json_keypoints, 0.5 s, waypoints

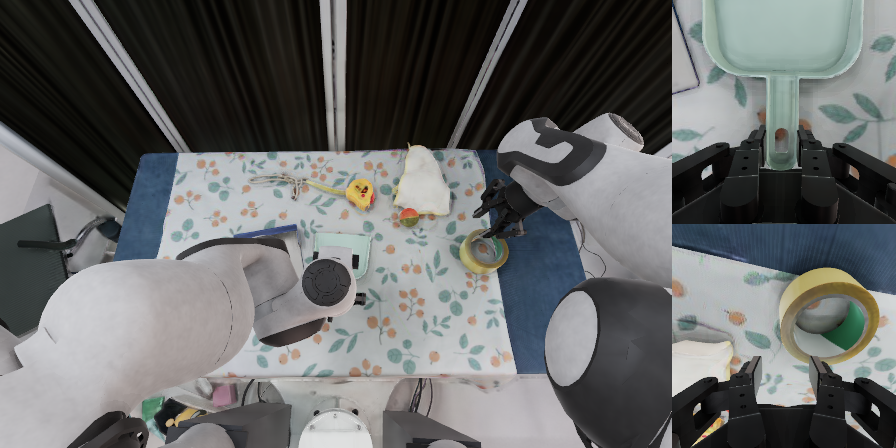R 522 -339 98, -10 36 -93, -97 -23 1, 42. L 342 -8 38, 13 -1 -99, -4 -100 0, 23. Camera 173 -44 871, 39 5 -92, 6 -100 -3
{"right": {"points": [533.5, -381.7, 209.9, 551.5, -331.6, 98.0, 491.5, -346.1, 98.9]}, "left": {"points": [326.7, -6.9, 156.6, 341.0, -29.5, 37.6, 342.6, 14.0, 37.5]}}

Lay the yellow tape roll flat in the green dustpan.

{"right": {"points": [532.9, -395.5, 209.4, 552.5, -344.4, 98.1, 492.0, -358.4, 98.4]}, "left": {"points": [326.6, -7.0, 156.5, 341.5, -17.8, 37.5, 342.2, 2.4, 37.5]}}
